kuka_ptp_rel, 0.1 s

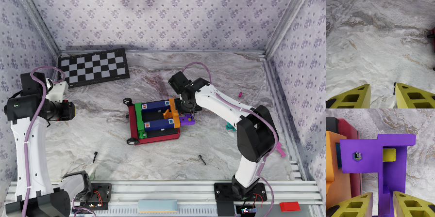R joints 36 102 80 -55 9 26, 318 -101 103, 27 0 -96, 16 -99 4, 20. L joints 12 62 77 -77 6 11, 227 339 255, 46 0 -89, 2 -100 1, 24. Camera -170 -2 953, 50 0 -86, 0 -100 0

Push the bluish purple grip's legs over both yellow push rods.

R: PTP_REL {A1 -0.09, A2 -0.22, A3 0.44, A4 -0.65, A5 -0.02, A6 -0.08}
R: GRIP(25.5)
L: GRIP(24.0)
